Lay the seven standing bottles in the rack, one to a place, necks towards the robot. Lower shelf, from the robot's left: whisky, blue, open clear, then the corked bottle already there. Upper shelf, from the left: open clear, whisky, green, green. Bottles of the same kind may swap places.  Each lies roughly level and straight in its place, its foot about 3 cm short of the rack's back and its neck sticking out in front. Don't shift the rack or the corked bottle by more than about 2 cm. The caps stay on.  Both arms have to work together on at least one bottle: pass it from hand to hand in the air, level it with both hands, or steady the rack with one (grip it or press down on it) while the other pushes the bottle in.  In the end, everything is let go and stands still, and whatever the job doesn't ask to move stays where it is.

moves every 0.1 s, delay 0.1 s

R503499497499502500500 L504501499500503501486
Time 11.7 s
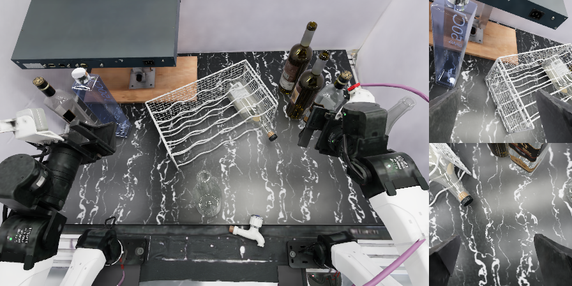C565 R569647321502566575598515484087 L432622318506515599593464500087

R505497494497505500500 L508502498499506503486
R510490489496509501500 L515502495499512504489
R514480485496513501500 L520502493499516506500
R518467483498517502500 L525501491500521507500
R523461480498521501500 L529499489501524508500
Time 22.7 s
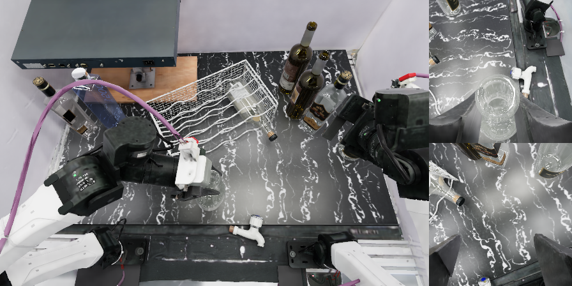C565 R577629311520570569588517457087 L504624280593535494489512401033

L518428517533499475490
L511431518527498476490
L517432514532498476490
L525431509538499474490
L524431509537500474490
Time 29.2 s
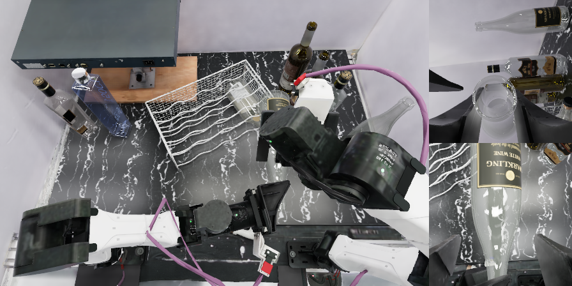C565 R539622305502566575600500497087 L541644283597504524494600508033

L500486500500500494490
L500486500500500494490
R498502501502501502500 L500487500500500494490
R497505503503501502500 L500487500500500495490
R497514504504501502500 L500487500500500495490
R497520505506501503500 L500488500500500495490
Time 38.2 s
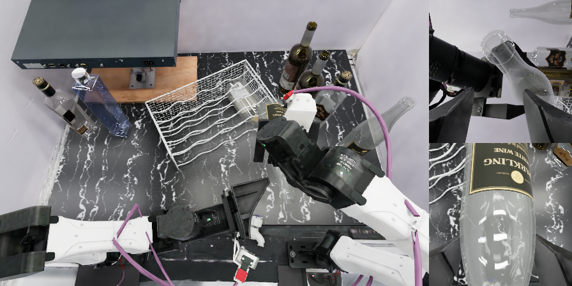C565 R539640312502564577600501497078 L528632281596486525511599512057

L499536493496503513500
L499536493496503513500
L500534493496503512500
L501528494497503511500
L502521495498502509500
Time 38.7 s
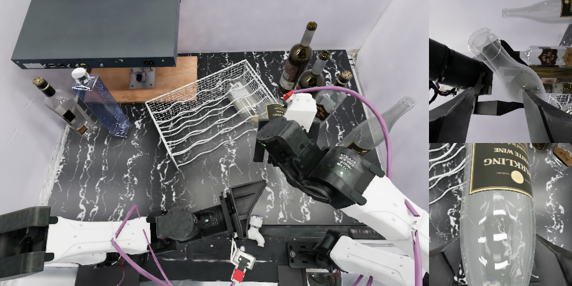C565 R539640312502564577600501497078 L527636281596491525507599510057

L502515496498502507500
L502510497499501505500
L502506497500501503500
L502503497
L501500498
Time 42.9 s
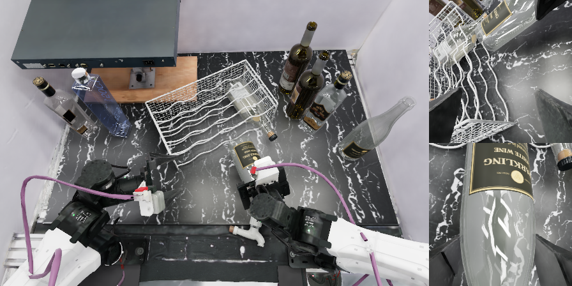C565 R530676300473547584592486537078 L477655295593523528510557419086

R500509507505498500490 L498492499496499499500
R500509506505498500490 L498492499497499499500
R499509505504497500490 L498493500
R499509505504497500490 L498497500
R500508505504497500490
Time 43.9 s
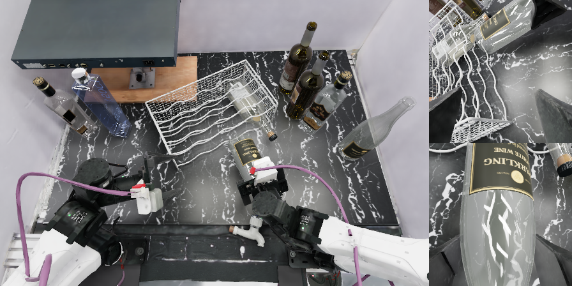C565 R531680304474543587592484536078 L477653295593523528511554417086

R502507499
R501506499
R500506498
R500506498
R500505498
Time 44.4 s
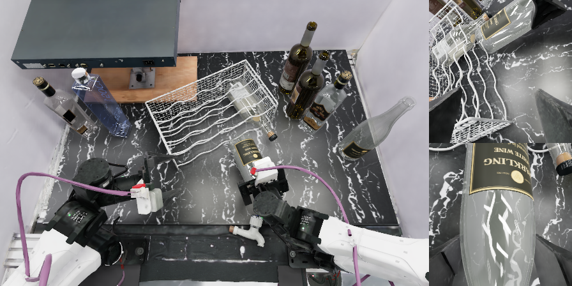C565 R531681304474543587592483536078 L477653295593523528511554417086

R499503499
hold
R498499500
hold
hold
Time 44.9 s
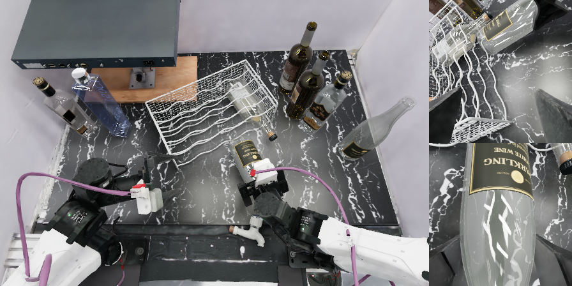C565 R531682304472542586591483538078 L477653295593523528511554417086

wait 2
R498500502500498500490
R494499505501497500490
R492498510501496501490
R491498515501496501490
R490496518502496502490
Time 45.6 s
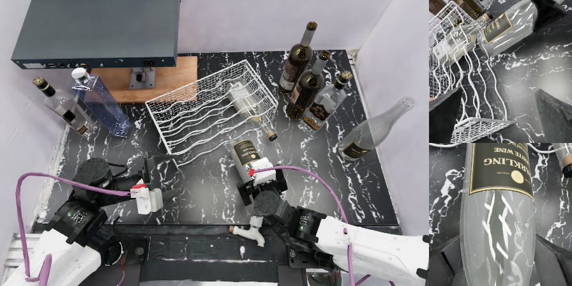C565 R531683305471543586590482539078 L477653295593523528512554417086

R488494520502496502490
R486492520503495503490
R483489521503494504490
R481486523504494505490
R479486524504494505490
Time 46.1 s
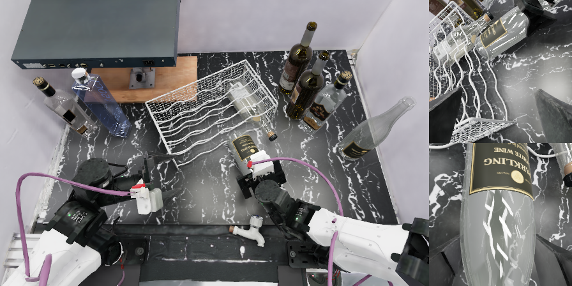C565 R531685312471544585589480541078 L477653295593523528512555417086

R478486526504494505490
R476486527504493506490
R476487528504493506490
R476487528504493506490
R475487528504493506490
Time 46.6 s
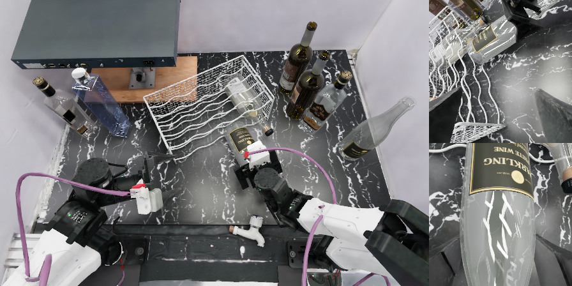C565 R529686319469542585588480542078 L477653295593523528512555417086

R474486529504493506490
R475486528504493506490
R476486527504493505490
R477487526504493505490
R477488526504493505490
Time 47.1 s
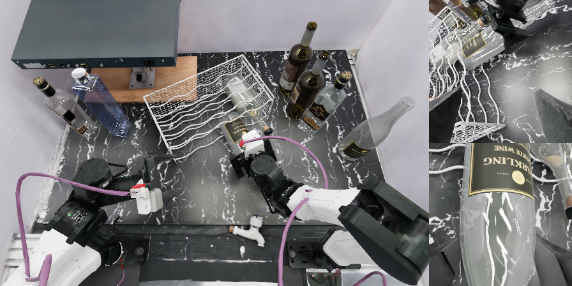C565 R525686328467541585588481544078 L477653295593523528512555417086

R477489525503494504490
R477490525503494504490
R477491525502495504490
R477492524502495504490
R477492524502495504490
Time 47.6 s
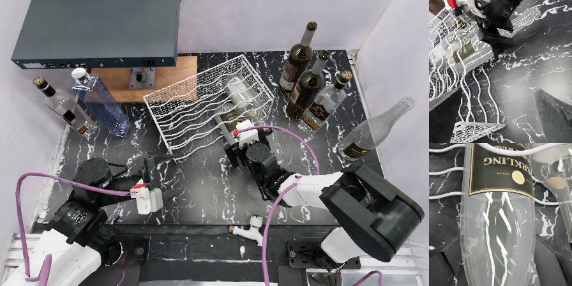C565 R521686336465538586588481544078 L477653295593523528512555417086

R478492523502494503490
R480493522501494503490
R482495520501494503490
R486498515500495503490
R489501512499496502490
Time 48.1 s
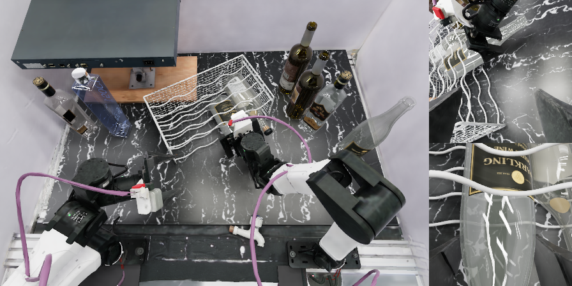C565 R517686344464536586587481545078 L477653295593523528512555417086

R493506505497496500490
R496510501495496499490
R497511499495496498490
R498512498494497498490
R498513498494497498490
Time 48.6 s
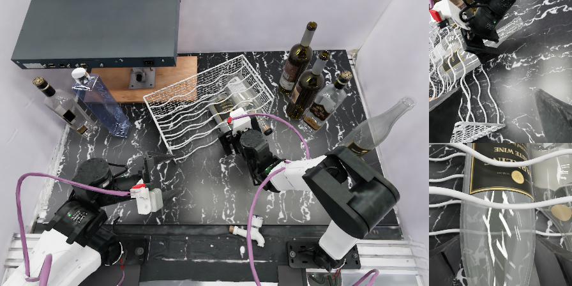C565 R516686346463535586587482545078 L477653295593523528512555417086

R498513498494497498490
R498513498494497498490
R497508499496497499490
R496504501497497500490
R495502501498497501490
R495499501499497501490
R495500501499497501514
R495500501499497501510
R495500501499497501510
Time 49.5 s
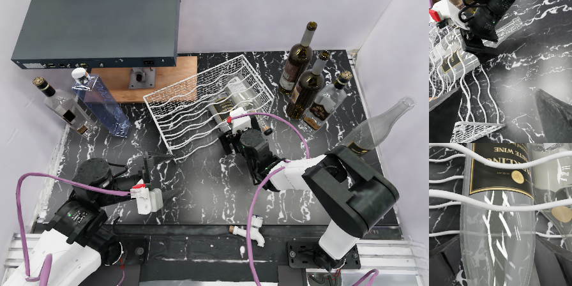C565 R516685347462534586587482545081 L477653295593523528512555417086

R497506498496497499500
R502519492492497495500
R504523490491498494500
R504523490491498494500
R505521491492499494500
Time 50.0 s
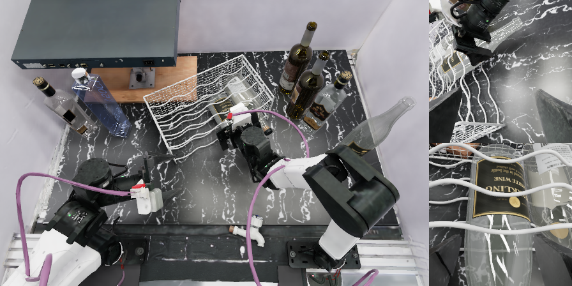C565 R514681349460528587587484546086 L477653295593523528512555417086

R505519492493499495500
R505515494494500496500
R504511496496500497500
R503507497498501498500
R502503498
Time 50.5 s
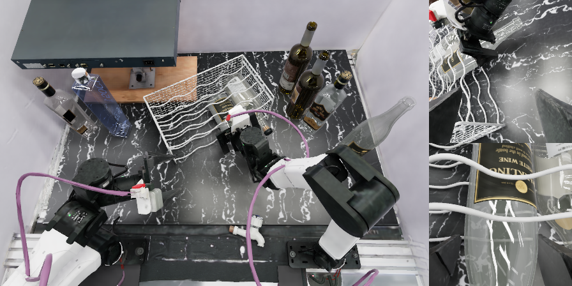C565 R515685348460535585586483548086 L477653295593523528512555417086

R501501499
hold
hold
L500499505499498502460
L500498510497497503460
L503491522495494506460
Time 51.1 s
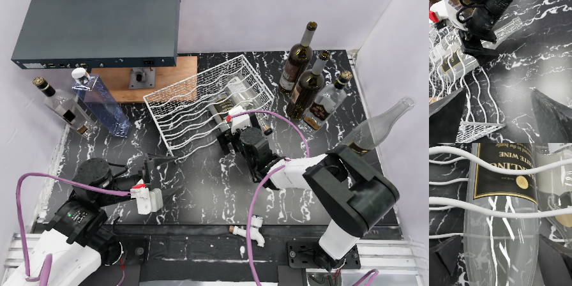C565 R515685347460536585586483548086 L477653295593523528512554417062

L506483533494491508476
L510473542495490509480
L512470544495490510490
L512473539495491510500
L511474539495490510500
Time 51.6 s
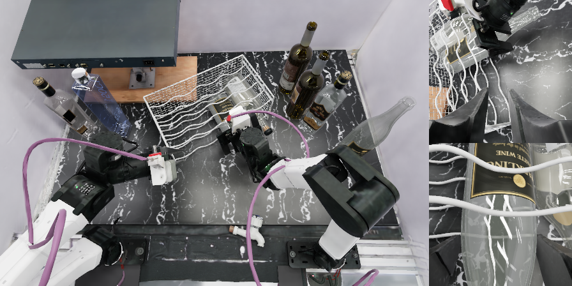C565 R515685347461536585587482547086 L480649308588535533514548413024

L512475538495490510500
L512477538494490510500
L514479538493490509500
L514480538492490509500
L514480537492490509500
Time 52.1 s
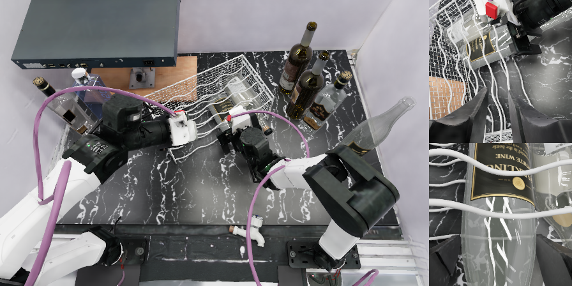C565 R515685348461535585587482546086 L486641324579546539517545412024

L515481537492489509500
L515483536492489509500
L514486533492489509500
L515490534492488509500
L516494534491488509500
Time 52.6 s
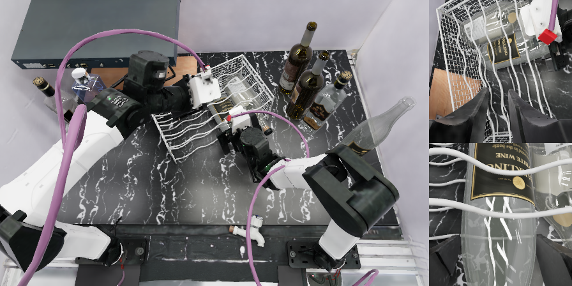C565 R515685348461535585587482546086 L493635341570557543522541411024

L514496529492489508500
L514504528491488508500
L513511527491488508500
L513513526491488508500
L510522525490488507500
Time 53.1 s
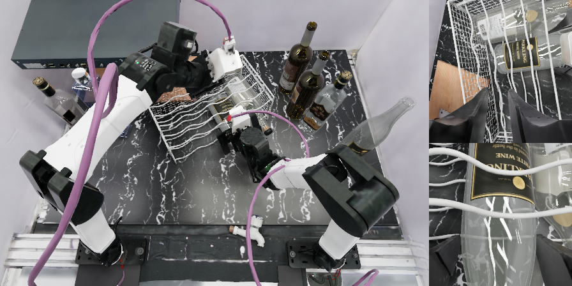C565 R515685348461535585587482546086 L500636356559566546529536411024

L505530521489488507500
L502532519489488507500
L499534517490489507500
L498532513491490506500
L495529508491490505500
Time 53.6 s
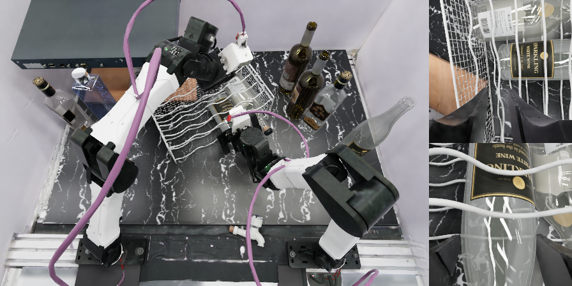C565 R515685348461535585587482546086 L504651367547577543537527411024

L495518506494492503500
L495512507496493502500
L495509506498494501500
L495507507498494501500
L497507507499495501500
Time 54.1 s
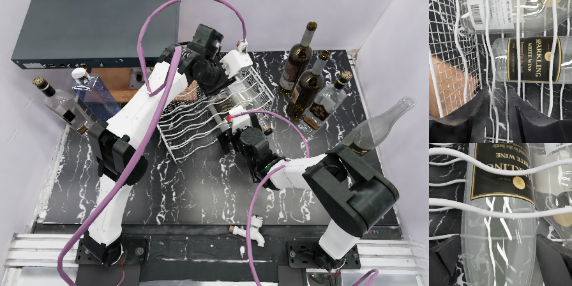C565 R515685348461535585587482546086 L503659368542581540540522411024

L498509507499495501500
L498505506499496501500
L499503505500496501500
L499502506500497501500
L499503505500497501500
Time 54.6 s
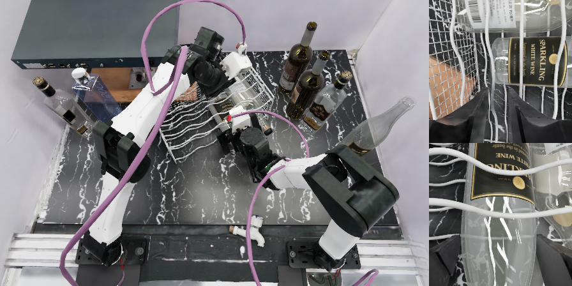C565 R515685348461535585587482546086 L503663369541583539541521411024

L499503505
L498501504
L498498503
L498498503
L499498503
L498498503
L499498503
